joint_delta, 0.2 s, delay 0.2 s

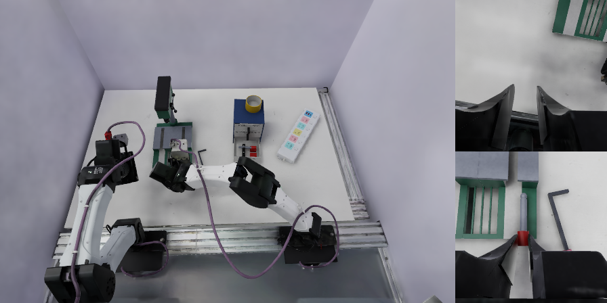R joints 70 136 102 -27 54 51, 294 146 46, 86 -1 -51, 3 -100 7, 15. L joints 3 48 45 -52 -4 -6, 198 325 152, 55 11 -83, 18 -98 -1, 33. Camera -184 -2 954, 51 -2 -86, -3 -100 1

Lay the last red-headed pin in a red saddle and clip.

R438271239732331275485 L500500500500500500501
